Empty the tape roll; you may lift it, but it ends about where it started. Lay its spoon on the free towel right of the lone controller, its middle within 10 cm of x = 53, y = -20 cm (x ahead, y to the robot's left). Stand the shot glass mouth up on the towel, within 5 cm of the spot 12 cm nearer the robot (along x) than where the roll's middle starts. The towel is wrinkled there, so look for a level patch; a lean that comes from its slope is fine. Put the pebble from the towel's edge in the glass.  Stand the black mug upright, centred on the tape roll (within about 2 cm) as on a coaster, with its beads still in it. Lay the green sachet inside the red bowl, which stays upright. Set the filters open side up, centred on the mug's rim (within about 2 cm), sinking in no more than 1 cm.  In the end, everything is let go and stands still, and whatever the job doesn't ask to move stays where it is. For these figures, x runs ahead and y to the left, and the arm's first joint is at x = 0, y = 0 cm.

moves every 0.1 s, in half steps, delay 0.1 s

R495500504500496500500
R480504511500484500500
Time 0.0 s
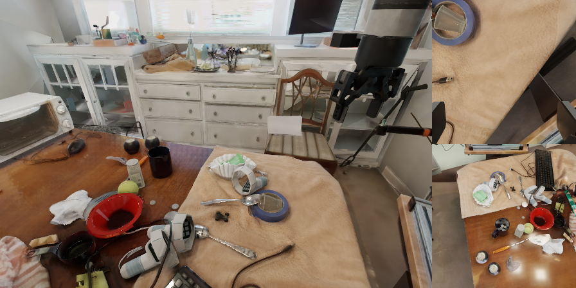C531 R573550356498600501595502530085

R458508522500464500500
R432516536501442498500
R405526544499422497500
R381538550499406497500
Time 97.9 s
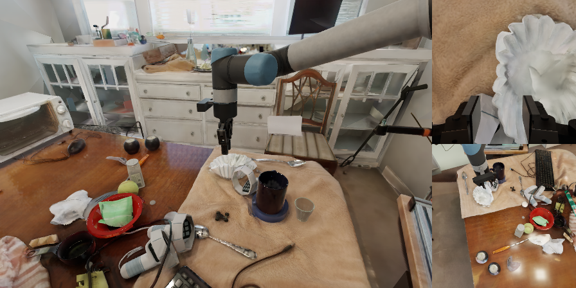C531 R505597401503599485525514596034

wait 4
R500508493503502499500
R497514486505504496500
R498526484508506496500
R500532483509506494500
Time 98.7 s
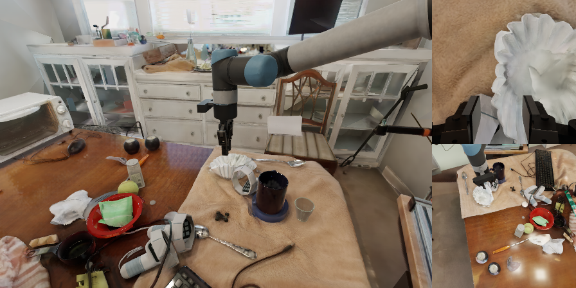C531 R506598400504599486526513596034

R500538486509506494500
R502542487510506492500
R501546488507504493500
R502548489505504496500
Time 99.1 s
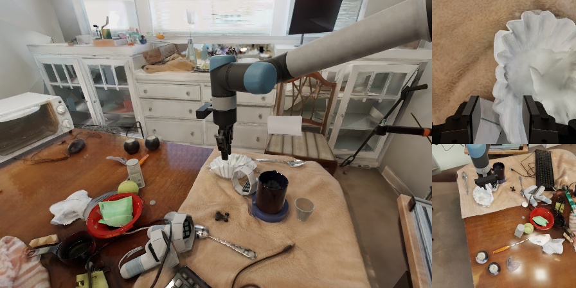C531 R506602399506599489529509595034

R502548489
R502548489
R502544489
R501540491
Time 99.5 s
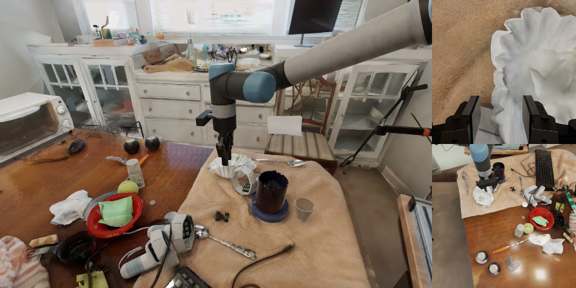C531 R506608398506599490530507595034

R501534491
R500528493
R500520493501498498466
R500512493501498498466
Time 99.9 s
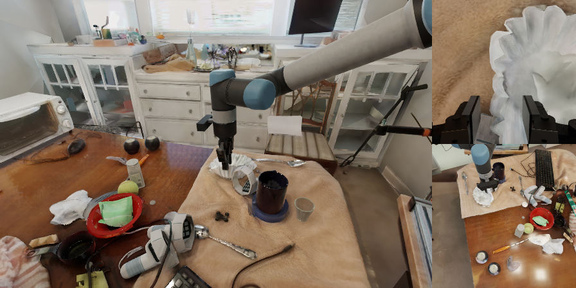C531 R506611398506599490530507595034

R499508494501498498466
R499506494
R499504494500500500475
R501504496500500500489
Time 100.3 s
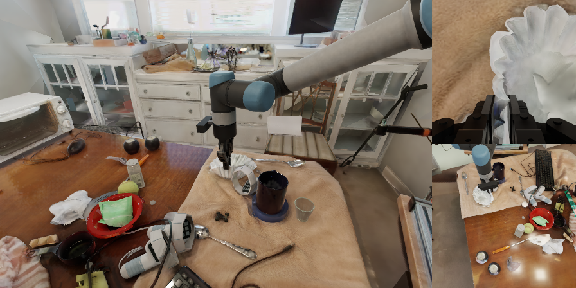C531 R506612398507599491530507595004

R499502497
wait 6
R500494500
R500488500
R500470500
R500452500
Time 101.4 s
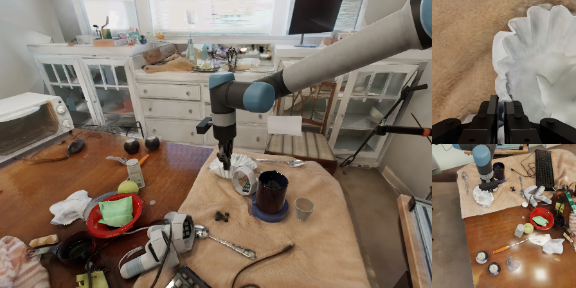C531 R506612397507599491530507595004

R499416502
R499386502
R498362503
R498346503
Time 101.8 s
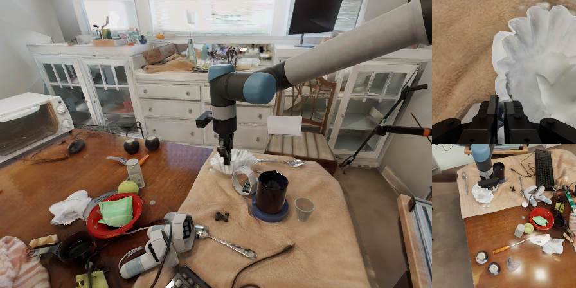C531 R506603397507599490530507595004

R499370502
R499396502
R499430502
R499456502
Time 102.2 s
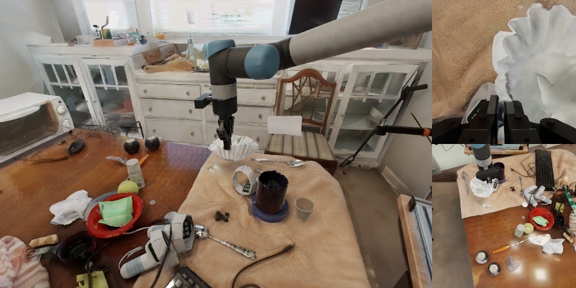C531 R506589397507599490530507595004

R499472502
R499482502
R499486502
R499488502
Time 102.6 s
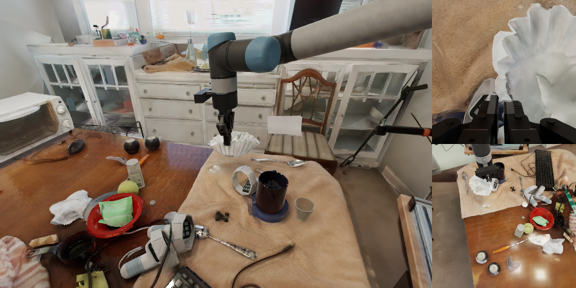C531 R506587397507599490530507595004

R499492502
R499496502
hold
hold
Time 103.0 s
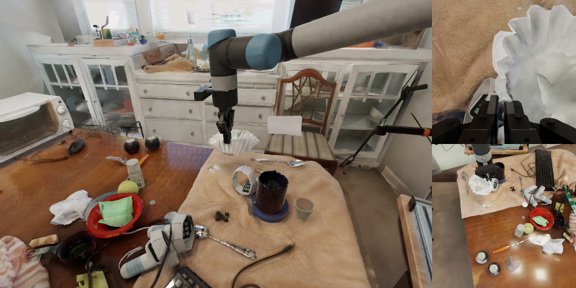C531 R506586397507599491530507595004

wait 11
R512494479
R535476427496500502496
R571454357495500504496
R608440288493498507496
R596448313494498505496
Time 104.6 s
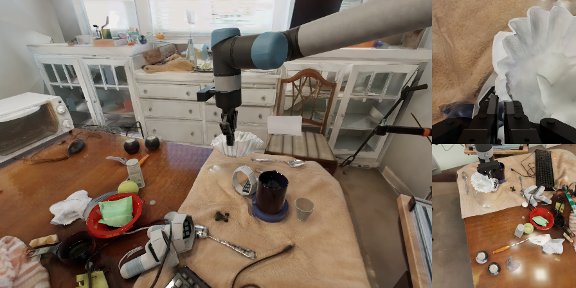C531 R511583387506599489530509595004

R617456289493498507496
R624470294494500505496
R611480319494500505496
R583488368
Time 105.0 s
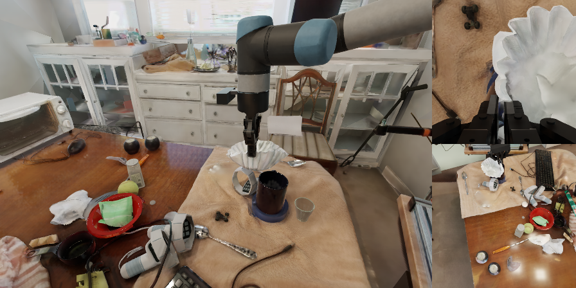C531 R525578363504599486529512595004

R553492415
R529494454
R514496476
R506496487
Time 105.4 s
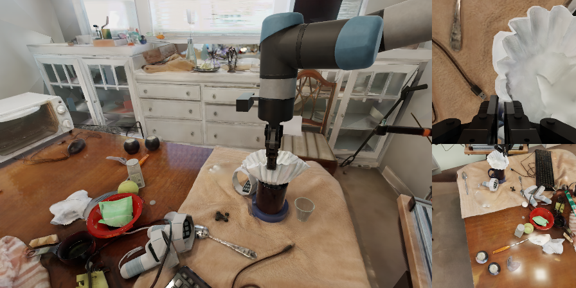C531 R531578353503599485529514595004

R502496494
R501496496
hold
hold
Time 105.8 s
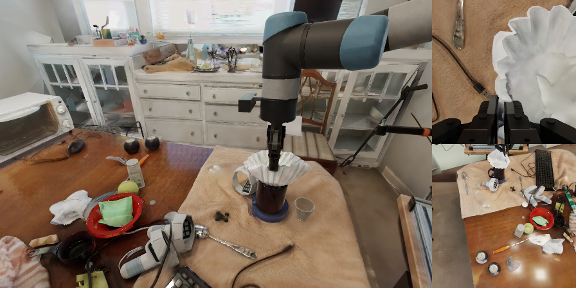C531 R532577352503599485529514595004

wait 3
R501502503
R501504503
R501506503
R501508503
R501510503
R502510501
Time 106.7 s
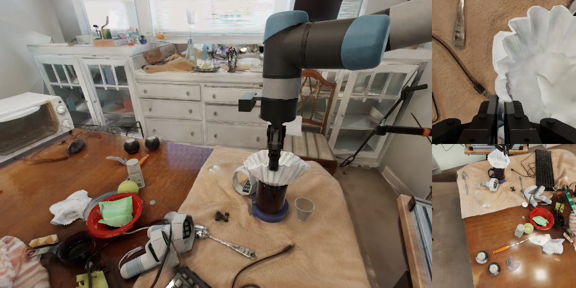C531 R532577352502599485529514595004

R502510501
R502510501
R502512501
R502512501
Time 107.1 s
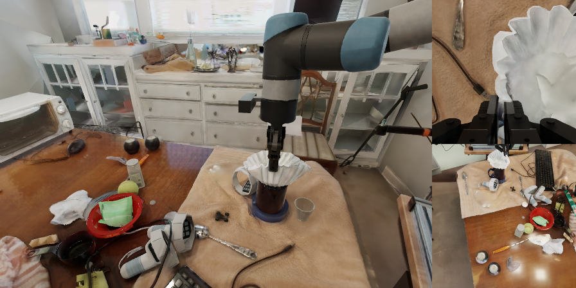C531 R532578352502599485529514595004

R502514501
R502512501
R502512501
R502512501
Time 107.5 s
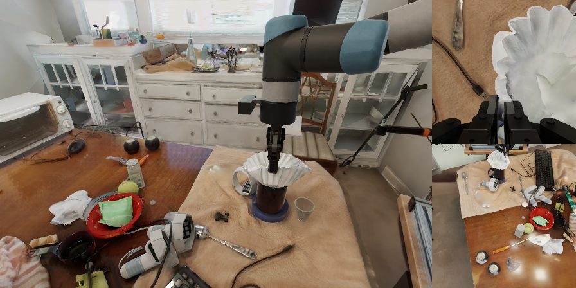C531 R532579352502599485529514595004

R502512501
R502510501
R502510501
R502508501
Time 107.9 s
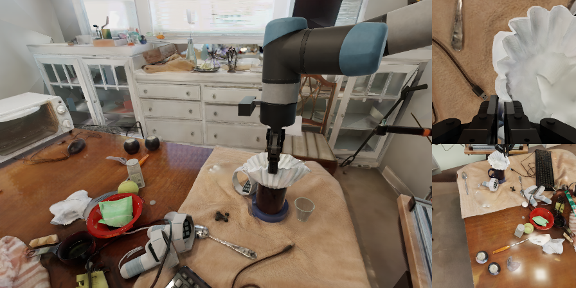C531 R532580352502599485529514595004

R502508501
R502508501
R502508501
R502506501
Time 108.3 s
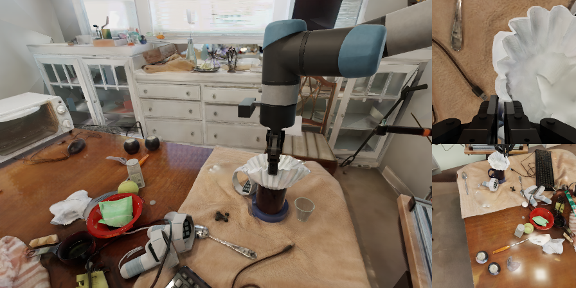C531 R532581352502599485529514595004

R502504501
R500504500
hold
R499502502
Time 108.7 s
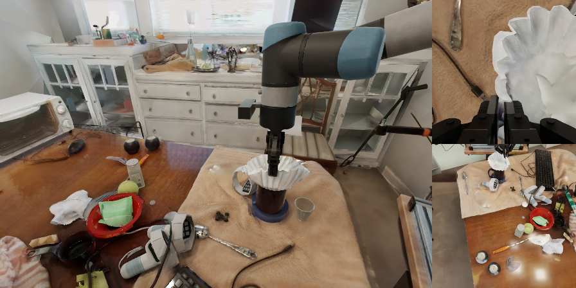C531 R532582352503599485529514595004

R500500500
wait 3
R500500500500500500530
R500500500500500500530
R500500500500500500530
R500500500500500500530
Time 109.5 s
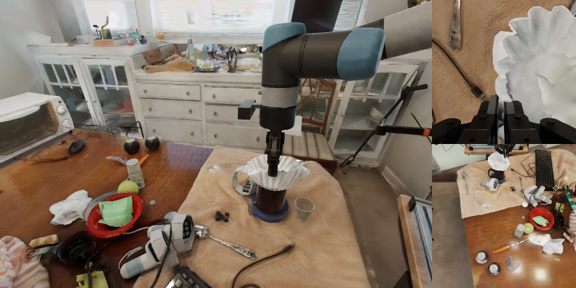C531 R532582352503599485529514595011

R500500500500500500524
R500500500500500500509
hold
hold
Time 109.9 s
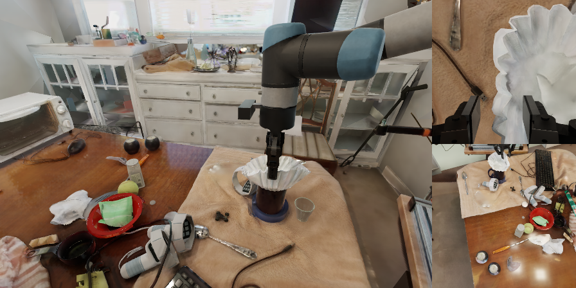C531 R532582352503599485529514595034

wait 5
R499486502
R499472504
R499436509
R497404515
R498380513500500500540
R498368511502500501540
